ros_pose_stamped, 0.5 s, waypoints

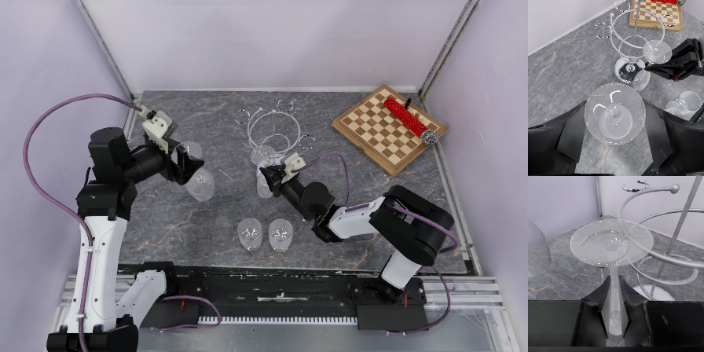R 299 32 182, 74 66 10, 66 -75 -1, 11. L 257 208 321, 71 -63 -32, -66 -75 2, 70. Camera -167 9 952, 50 3 -87, 1 -100 -3
right_pose: {position: {x: 0.2988, y: 0.0317, z: 0.1821}, orientation: {x: -0.628, y: -0.233, z: -0.693, w: 0.268}}
right_gripper: {position: 0.0106}
left_pose: {position: {x: 0.2572, y: 0.2079, z: 0.3212}, orientation: {x: 0.761, y: -0.282, z: 0.543, w: 0.215}}
left_gripper: {position: 0.0700}

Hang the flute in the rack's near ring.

right_pose: {position: {x: 0.3002, y: 0.0356, z: 0.1795}, orientation: {x: -0.626, y: -0.227, z: -0.691, w: 0.283}}
right_gripper: {position: 0.0000}
left_pose: {position: {x: 0.2571, y: 0.2079, z: 0.3210}, orientation: {x: 0.761, y: -0.282, z: 0.543, w: 0.215}}
left_gripper: {position: 0.0596}
